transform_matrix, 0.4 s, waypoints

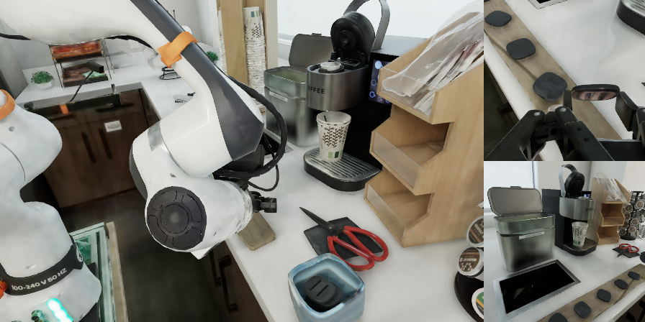R 411 -68 79, 52 63 -57, 79 -61 5, 45. Camera 206 -551 478, 32 81 -49, 91 -42 -9
matrix: 0.318 0.791 0.522 0.411 0.478 -0.610 0.633 -0.068 0.819 0.048 -0.572 0.079; gripper: 0.045

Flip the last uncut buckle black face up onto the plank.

matrix: 0.257 0.786 0.562 0.411 0.316 -0.618 0.720 -0.067 0.913 -0.007 -0.407 0.047; gripper: 0.005
